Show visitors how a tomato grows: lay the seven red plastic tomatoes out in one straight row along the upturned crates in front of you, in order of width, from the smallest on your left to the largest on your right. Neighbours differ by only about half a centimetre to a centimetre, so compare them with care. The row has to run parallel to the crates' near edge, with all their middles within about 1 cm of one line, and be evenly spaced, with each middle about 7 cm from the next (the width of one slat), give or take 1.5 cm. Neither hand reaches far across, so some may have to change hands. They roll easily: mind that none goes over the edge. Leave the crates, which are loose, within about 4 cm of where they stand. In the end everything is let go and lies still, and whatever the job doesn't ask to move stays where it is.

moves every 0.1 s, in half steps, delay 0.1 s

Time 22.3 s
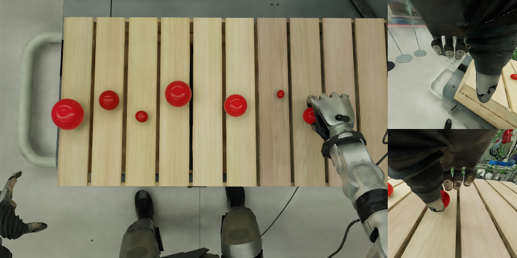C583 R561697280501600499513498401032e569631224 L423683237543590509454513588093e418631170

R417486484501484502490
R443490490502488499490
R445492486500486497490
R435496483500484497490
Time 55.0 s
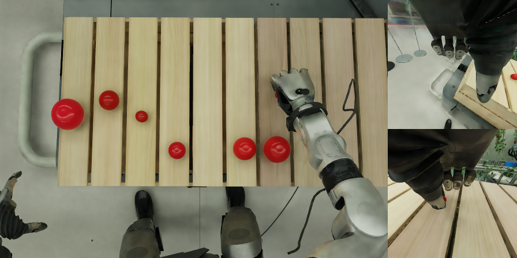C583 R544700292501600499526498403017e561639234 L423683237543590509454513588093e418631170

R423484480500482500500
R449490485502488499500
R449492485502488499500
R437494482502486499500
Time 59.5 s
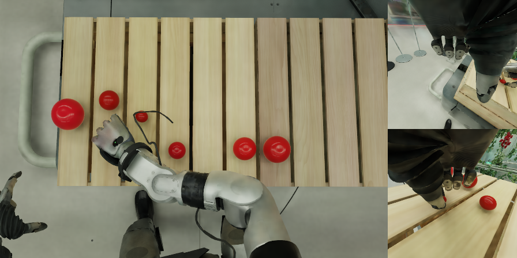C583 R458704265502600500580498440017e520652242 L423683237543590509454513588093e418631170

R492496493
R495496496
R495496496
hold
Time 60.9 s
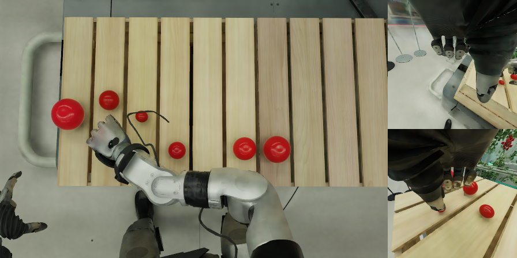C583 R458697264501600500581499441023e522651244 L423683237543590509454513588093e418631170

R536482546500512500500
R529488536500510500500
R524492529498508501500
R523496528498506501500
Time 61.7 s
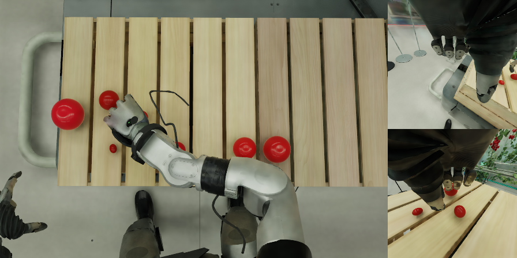C583 R466695274501600500576499435023e528648247 L423683237543590509454513588093e418631170

R516500518500506500500
R517500520500506500500
R517500520500506500500
R515502517
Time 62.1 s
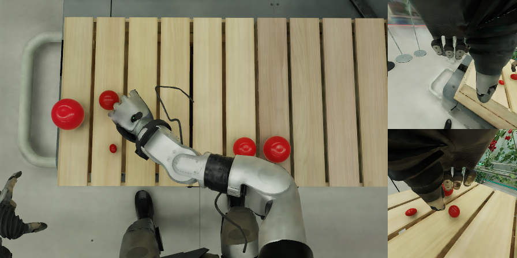C583 R468695276501600500575499434023e529648247 L423683237543590509454513588093e418631170

R509500513
R507500510
R506498508
R506498508
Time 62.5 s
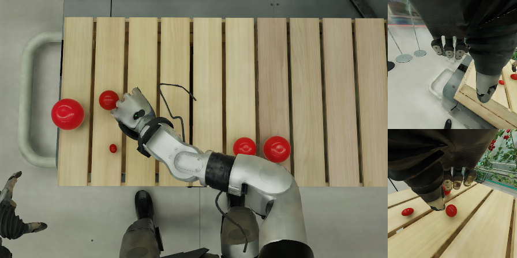C583 R469695277502600500575499433023e529648247 L423683237543590509454513588093e418631170

R506498508
R505498506
R502500503
hold
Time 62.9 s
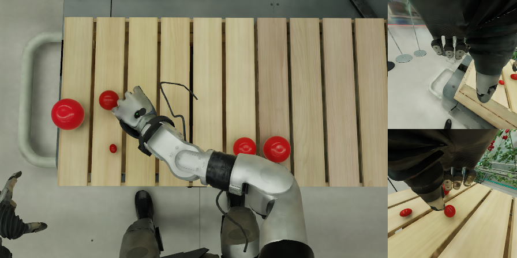C583 R470695277502600500574499433023e529647247 L423683237543590509454513588093e418631170

hold
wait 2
R500500500500500500520
R500500500500500500520
R500500500500500500509
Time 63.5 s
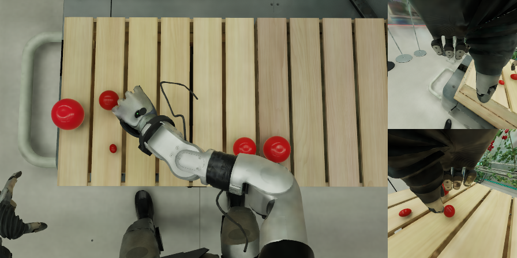C583 R470695278502600500574499433037e529647247 L423683237543590509454513588093e418631170

hold
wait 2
R506512505
R510522510
R512526509
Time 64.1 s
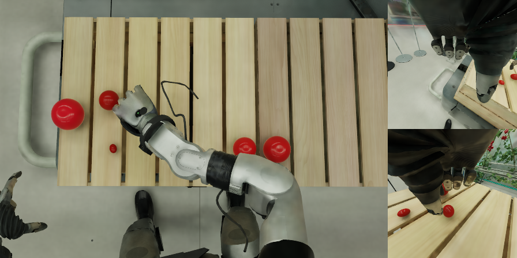C583 R470696278501600500574499432041e529648247 L423683237543590509454513588093e418631170

R510524507
R508520504
R508520504
R507518502
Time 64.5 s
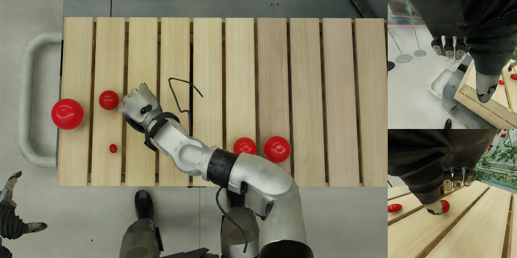C583 R472699280501600501573500432041e529648247 L423683237543590509454513588093e418631170

R508518501
R508518501
R504514499
R503508498
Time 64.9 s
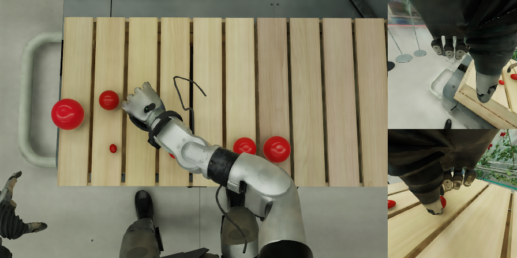C583 R473701281501600501573500432041e529649246 L423683237543590509454513588093e418631170

R502504496
R502504496
R502504496
R502504496
hold
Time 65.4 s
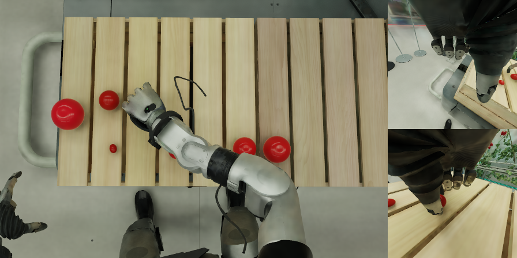C583 R473702281501600500574499432041e529649246 L423683237543590509454513588093e418631170

hold
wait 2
R500500500498502501495
R500500500498502501495
R498500501500500500489
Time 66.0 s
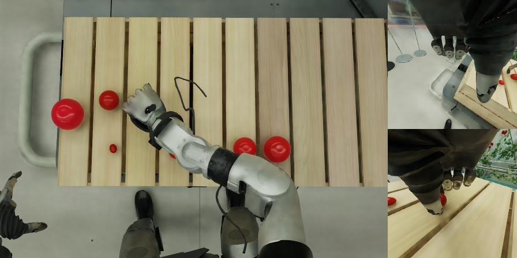C583 R473702281501600500574499432041e529649246 L423683237543590509454513588093e418631170

R498498501500500500489
R498498501500500500489
R498498501501500502489
R498498501500500500489
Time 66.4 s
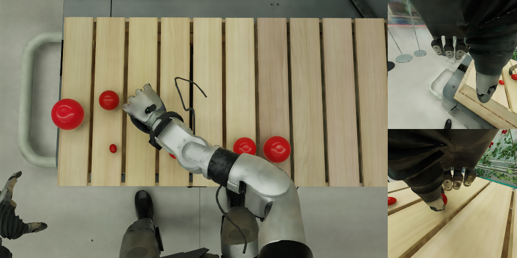C583 R473702281501600499574499432025e529649246 L423683237543590509454513588093e418631170

R498498501500500500495
R500500500500500500495
R500500500500500500495
R500500500500500500505
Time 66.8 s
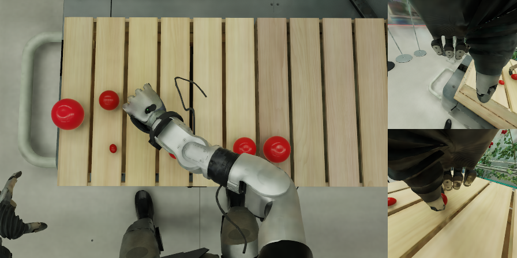C583 R473702281501600499574499432025e529649246 L423683237543590509454513588093e418631170

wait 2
R500484500
R500470497
R498468491
R499474486
R501482464
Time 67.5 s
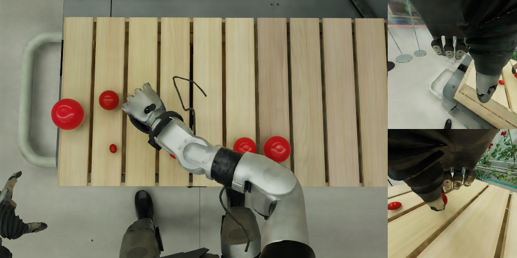C583 R473698280501600499574498432025e531648246 L423683237543590509454513588093e418631170

R506486444503502500500
R506492434
R505496439
R505500452503502500500
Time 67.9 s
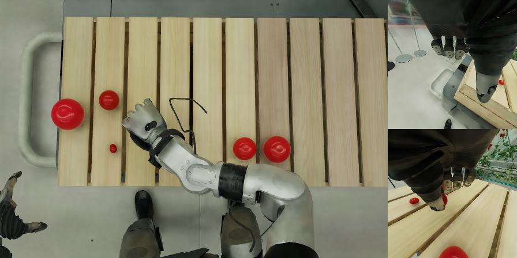C583 R474697270501600498573498432025e535650244 L423683237543590509454513588093e418631170

R504502462
R503502478
R501502484
R501506484
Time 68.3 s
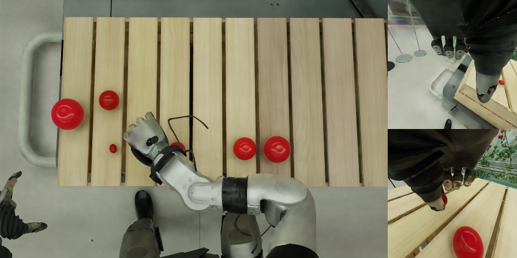C583 R475697265501600499572499431025e536652242 L423683237543590509454513588093e418631170

R501514487
R498516491
R500514497
R502516496
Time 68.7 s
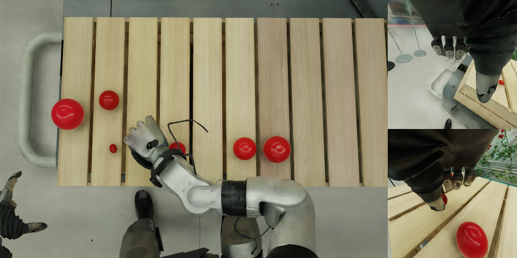C583 R475698264501600499572499431025e536653241 L423683237543590509454513588093e418631170

R502518496
R501520494
R501516494
R501512494
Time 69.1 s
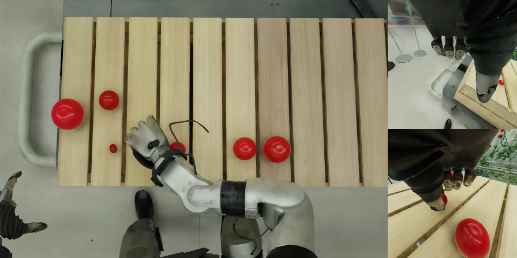C583 R475701264501600500572499430025e536653240 L423683237543590509454513588093e418631170

R500508493
R501506494
R500504493
R500504493
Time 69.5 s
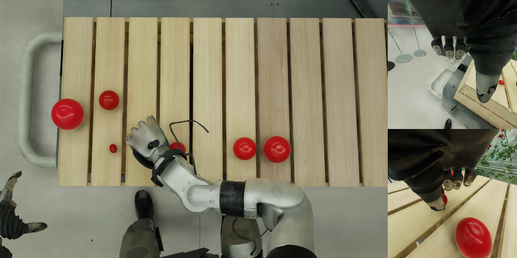C583 R475701264501600500572499431025e535654240 L423683237543590509454513588093e418631170

R501504494
R499502496
hold
hold
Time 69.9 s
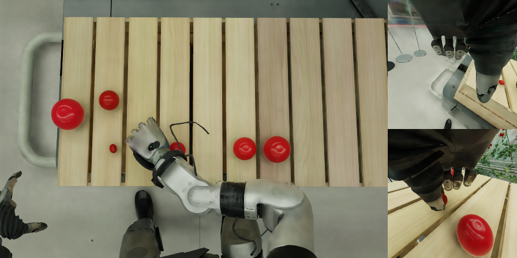C583 R475702263501600499572499431025e536654240 L423683237543590509454513588093e418631170

hold
hold
R500494500500500500540 L507504522500506507492
R500490500500500500540 L513506545499514513492
R507462502502502499540 L515508554499516516500
